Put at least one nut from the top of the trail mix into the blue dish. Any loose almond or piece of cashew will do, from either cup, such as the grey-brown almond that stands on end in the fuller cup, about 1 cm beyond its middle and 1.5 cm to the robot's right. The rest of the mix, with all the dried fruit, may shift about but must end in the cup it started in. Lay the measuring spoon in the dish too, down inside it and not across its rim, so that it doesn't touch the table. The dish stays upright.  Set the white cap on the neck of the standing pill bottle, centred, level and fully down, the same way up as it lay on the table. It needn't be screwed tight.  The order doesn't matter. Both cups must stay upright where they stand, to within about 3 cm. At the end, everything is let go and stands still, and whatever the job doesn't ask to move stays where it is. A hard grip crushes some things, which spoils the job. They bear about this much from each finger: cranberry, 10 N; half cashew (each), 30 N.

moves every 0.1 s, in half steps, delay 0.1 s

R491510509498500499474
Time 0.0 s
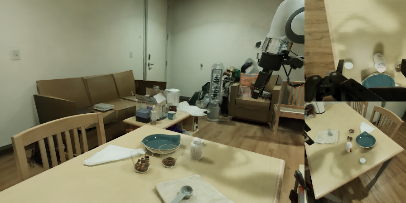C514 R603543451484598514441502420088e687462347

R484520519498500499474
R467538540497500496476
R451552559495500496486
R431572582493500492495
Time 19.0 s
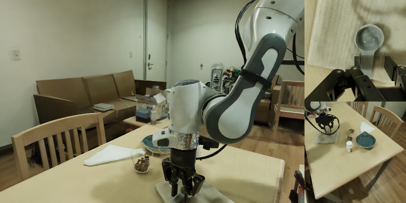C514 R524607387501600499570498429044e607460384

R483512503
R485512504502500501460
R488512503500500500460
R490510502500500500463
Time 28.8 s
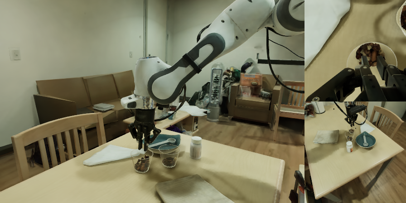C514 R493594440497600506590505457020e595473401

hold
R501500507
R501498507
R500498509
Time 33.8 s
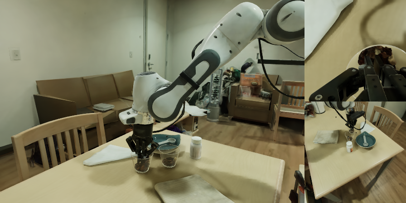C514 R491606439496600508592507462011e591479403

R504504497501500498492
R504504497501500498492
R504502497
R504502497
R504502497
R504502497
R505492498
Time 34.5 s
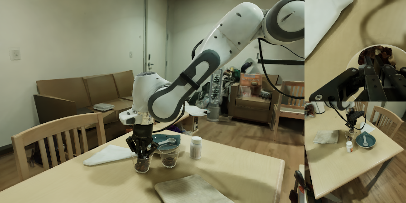C514 R491606439496600508592507462011e591479403

R505480498
R506458496
R507436495
R509412491
R510388489
R513386486
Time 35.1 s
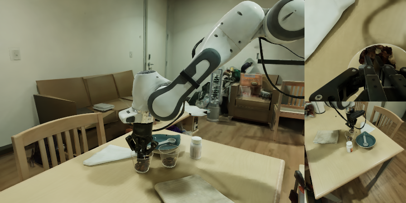C514 R491604440496600509592507462011e591478402

R514394485
R515418483
R516442481
R517458479
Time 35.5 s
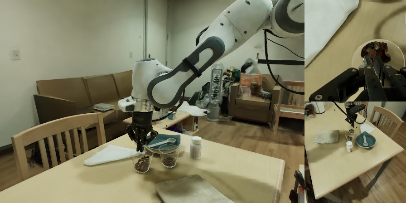C514 R491594440495599510592508462011e594474401

R517464479495500497490
R516464481
R515466483
R513472486
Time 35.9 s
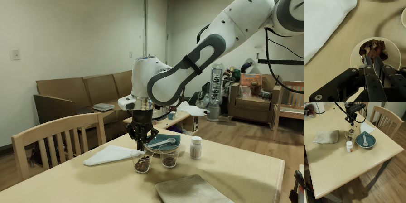C514 R491592439497599509592507462011e595473400

R511482492
R508494497
R504504502
R499508502
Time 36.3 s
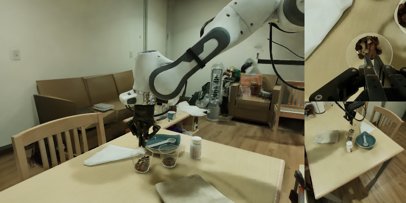C514 R493588438497600508592506462011e598471399

R495508502
R493506501
R491504500
R490504502
R492504503
R492504503
R492504503
R501504516
R510504529
R529502554
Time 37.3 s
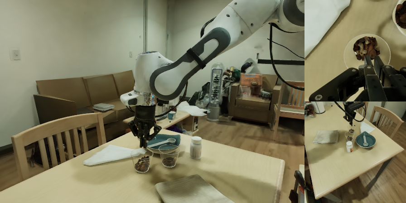C514 R494589437497600507592505462010e598470400

R546502574
R568500598
R585500613
R596496618
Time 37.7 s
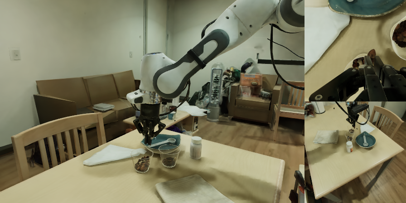C514 R500590449497600507592505462010e600470404

R602490619
R593496601
R584502583
R561522552
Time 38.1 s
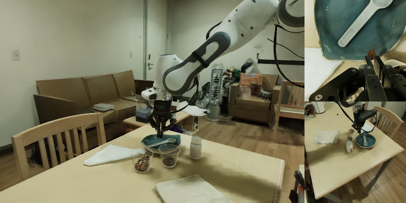C514 R513592468497600507592505462010e604470410

R543540530
R524554510
R511568501
R504564500
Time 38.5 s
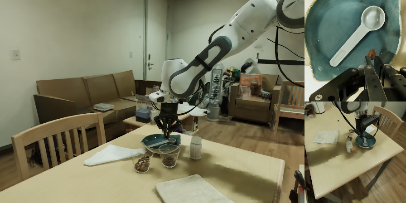C514 R519596474497600507592506462010e606470412

R503558504
R502536505
R501516507
R501502507
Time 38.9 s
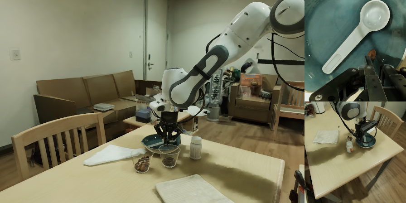C514 R519605473497600506592505462010e603474415

R500496509
R500496509
R503496508
R501496507
R503496504
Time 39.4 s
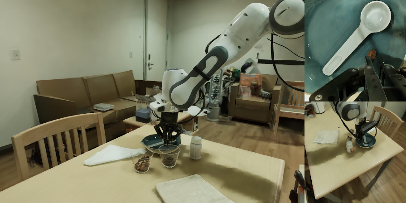C514 R519606474496600506592506462010e603474415

hold
hold
hold
R502496501
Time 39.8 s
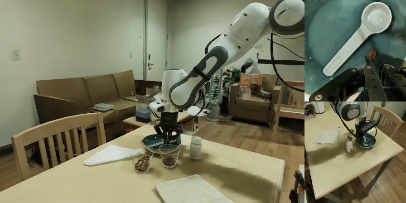C514 R519606474496600507592506462010e603474414

R504496502
R502496501
hold
hold
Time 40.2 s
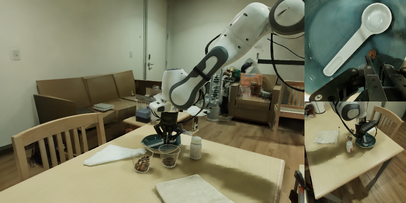C514 R519605474496600508592506462010e603474414

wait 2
R504502497
R504502497
R504500497500500500518
R504500497500500500518
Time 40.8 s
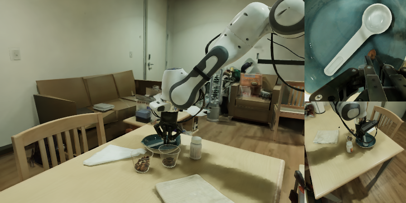C514 R519605474496600508592506463010e603474414

R504498497500500500517
R504498497500502500509
R501480498
R501462498
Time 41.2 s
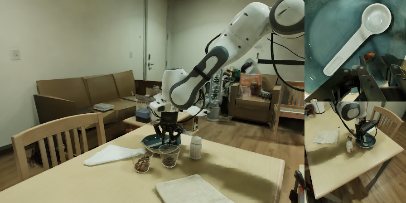C514 R519605474496600508593506463028e603474414

R503426499
R504396495
R508376493
R509370491
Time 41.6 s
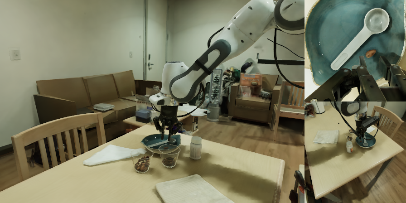C514 R518596475495599509592508463028e606470412

R508392488
R504418487495500497500
R503456486494500499500
R500484487492500498500
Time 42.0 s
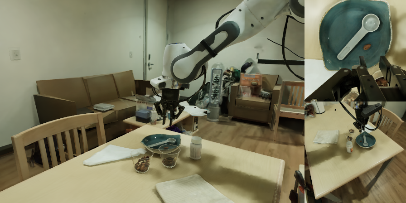C514 R519579476496599511592508462028e611464407

R498500490492500498500
R498504490492500498500
R495504491494500499500
R495504493493500501500
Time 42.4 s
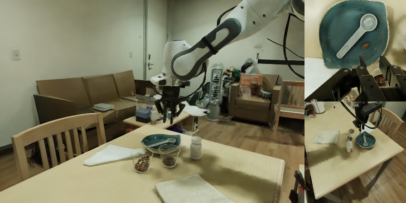C514 R520578475497599511592507462028e612463406

R494502495493500501500
R493502496
R493500501
R492500503
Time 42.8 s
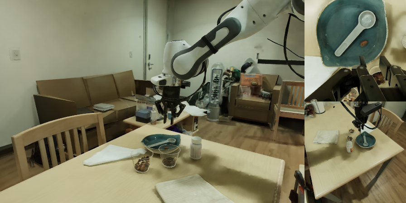C514 R520578474497600508592506462028e612463407

R492502503
R494504504
R496506503
R499504502
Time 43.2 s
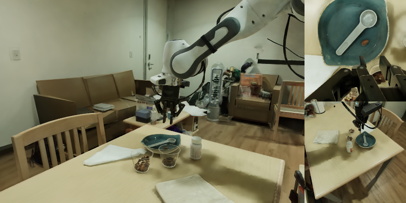C514 R519578474497600507592506462028e612463407

hold
hold
hold
hold
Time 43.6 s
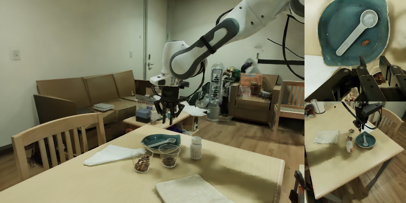C514 R519578474497600507592506462028e612464408

hold
hold
hold
hold
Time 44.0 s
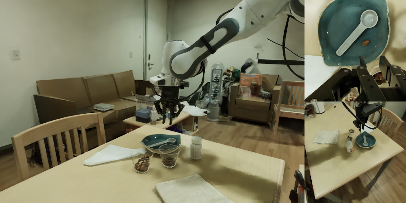C514 R519578474497600507592506462028e612464408

hold
hold
hold
hold
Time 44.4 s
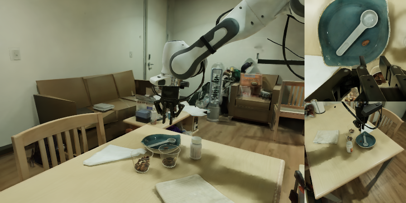C514 R519578474497600507592506462028e612464408

hold
hold
hold
hold
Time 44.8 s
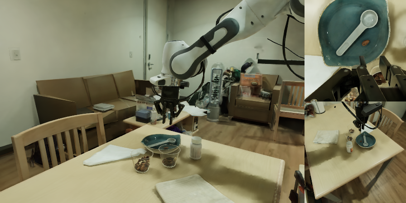C514 R519578474497600507592506462028e612464408

done
